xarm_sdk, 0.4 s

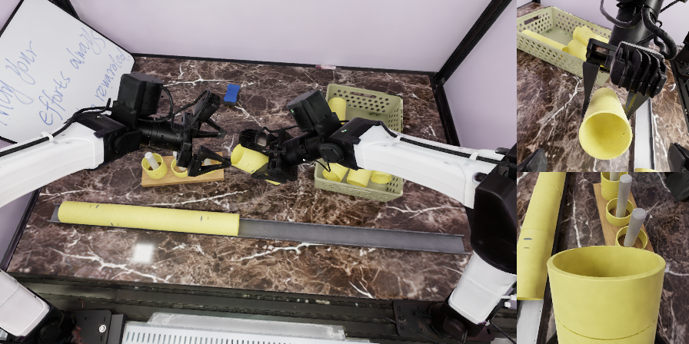R 328 -12 120, 7 75 -66, 100 -10 0, 52. L 336 62 185, 1 -91 -42, -95 -14 28, 89. Camera 0 5 724, 45 -3 -89, -2 -100 2
right.set_servo_cartesian([327.6, -11.8, 119.7, -179.7, -48.6, 84.2])
right.set_gripper_position(479)
left.set_servo_cartesian([335.6, 61.9, 185.3, 146.1, -59.6, -51.5])
left.set_gripper_position(823)

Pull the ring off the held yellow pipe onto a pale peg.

right.set_gripper_position(106)
left.set_servo_cartesian([337.2, 45.8, 167.8, 146.4, -60.3, -51.7])
left.set_gripper_position(829)
